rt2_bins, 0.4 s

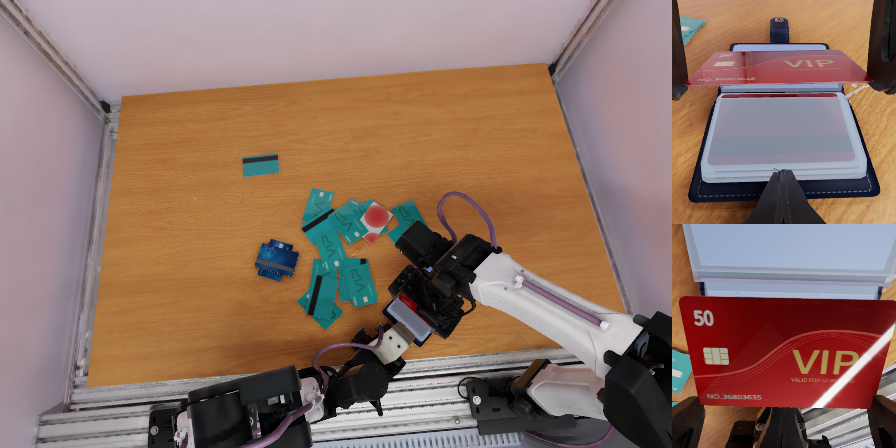R 168 -119 64, -17 20 -96, -73 -68 -1, 84. L 141 -88 16, 57 -70 -42, -77 -63 1, 0. Camera 68 32 864, 34 -1 -94, -9 -100 -2

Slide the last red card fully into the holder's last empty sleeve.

0 128 126 125 139 136 128 33 128 128 128 128 128 128 255
